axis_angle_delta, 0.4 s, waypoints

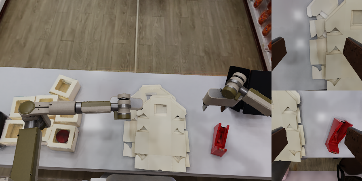R 475 -365 265, 1 1 -100, 0 -100 -1, 84. L 480 63 215, 27 -3 -96, -4 -100 2, 84. Camera 17 19 1284, 47 1 -88, 5 -100 2

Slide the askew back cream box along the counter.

right gripper: 8.4
left position: 11.9 19.1 -6.0; rotation: -0.28 0.41 0.87 34.3; gripper: 8.4
